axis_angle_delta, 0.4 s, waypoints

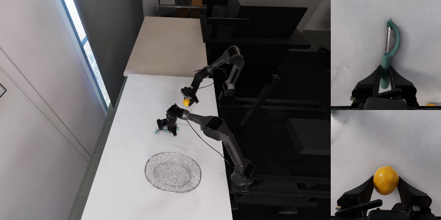R 277 -243 30, 23 16 -96, 55 -84 -1, 56. L 391 5 17, 5 -5 -100, 36 -93 6, 21. Camera 371 617 1001, 5 -62 -78, -100 -9 0

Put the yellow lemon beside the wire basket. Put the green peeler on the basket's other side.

right position: 0.3 1.1 3.9; rotation: -0.20 -0.68 0.71 0.5; gripper: 1.5
left position: 0.0 1.0 6.0; rotation: -0.37 -0.29 -0.88 0.7; gripper: 0.0
